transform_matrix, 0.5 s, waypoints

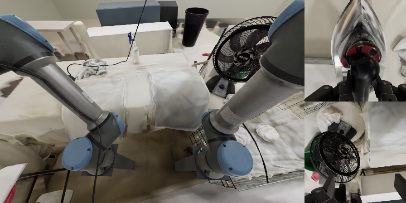R 261 -538 721, 47 3 -88, -3 100 2, 87. L 529 751 148, 1 -27 -96, 99 14 -3, 31. Camera -49 3 660, 57 3 -82, 3 -100 -1
right matrix: -0.880 -0.025 0.475 0.261 -0.013 0.999 0.030 -0.538 -0.475 0.020 -0.880 0.721; gripper: 0.087
left matrix: -0.144 0.990 0.006 0.529 0.952 0.140 -0.272 0.751 -0.270 -0.033 -0.962 0.148; gripper: 0.031

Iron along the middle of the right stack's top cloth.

right gripper: 0.088
left matrix: -0.118 0.992 0.048 0.549 0.985 0.123 -0.124 0.667 -0.129 0.032 -0.991 0.234; gripper: 0.000
